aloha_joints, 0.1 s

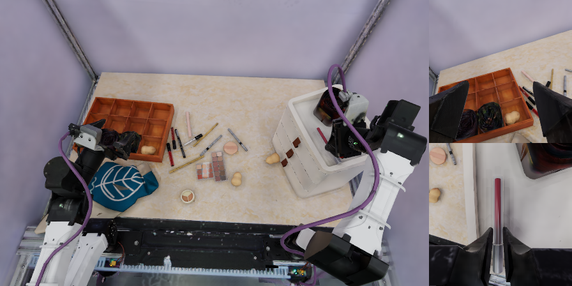R joints -29 70 86 -75 -30 -37, 253 -369 276, 63 22 -75, 30 -95 -3, 13. L joints 1 27 27 8 21 6, 274 258 291, 94 -33 11, -31 -94 -15, 89. Camera -107 -40 894, 50 1 -87, 4 -100 1
[0.014, 0.479, 0.472, 0.146, 0.359, 0.104, 0.99, -0.508, 1.222, 1.507, -1.301, -0.520, -0.650, 0.15]

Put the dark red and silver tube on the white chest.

[0.014, 0.479, 0.472, 0.146, 0.359, 0.104, 0.99, -0.508, 1.198, 1.464, -1.204, -0.535, -0.650, 0.00]
